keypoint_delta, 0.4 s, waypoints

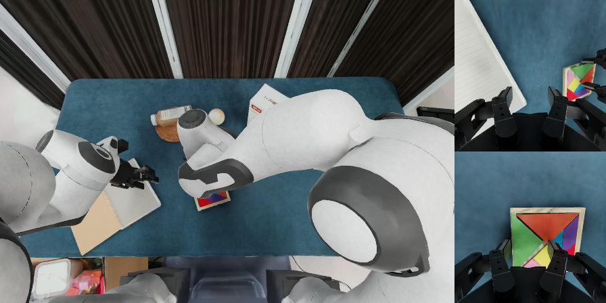R -69 829 254, 4 99 -16, 32 -16 -93, 56. L -260 780 224, 44 90 -2, 89 -43 19, 54. Camera 856, 0 92 40, 100 0 0

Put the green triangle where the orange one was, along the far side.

R500497499511495474493503526 L500500500504498501496502499
